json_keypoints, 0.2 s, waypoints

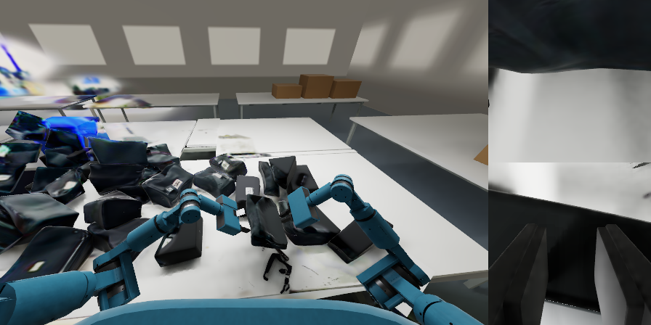R 500 -174 144, 14 53 -84, -98 -2 -18, 18. L 487 -4 130, 19 -64 -74, -98 -17 -10, 68. Base. Camera 56 2 744, 83 0 -56, 0 -100 0
{"right": {"points": [483.5, -237.7, 243.7, 519.2, -173.4, 146.9, 481.4, -174.3, 140.1]}, "left": {"points": [464.8, 73.6, 218.9, 444.1, -11.2, 125.5, 530.4, 3.7, 134.4]}, "base": [0.0, 0.0, 0.000]}

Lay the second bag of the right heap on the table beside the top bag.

{"right": {"points": [475.9, -199.7, 229.7, 510.5, -134.1, 133.4, 472.4, -133.8, 127.7]}, "left": {"points": [461.9, 107.0, 211.9, 437.3, 30.0, 112.9, 524.2, 42.1, 121.1]}, "base": [-0.1, 0.1, -0.001]}
